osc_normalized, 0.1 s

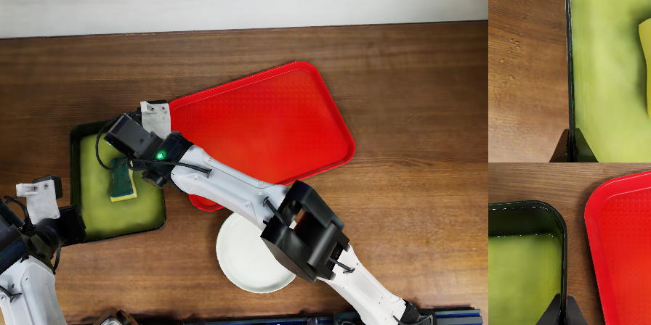R 394 202 94, 60 18 -78, 13 -98 -14, 3. L 242 358 103, 60 -7 -80, 15 -97 19, 3. Camera 26 25 889, 37 -1 -93, -4 -100 0

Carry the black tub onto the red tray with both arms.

[-0.008, -0.135, -0.002, -0.002, 0.002, -0.128, 1.00, 0.086, -0.084, -0.005, 0.000, 0.004, -0.131, 1.00]
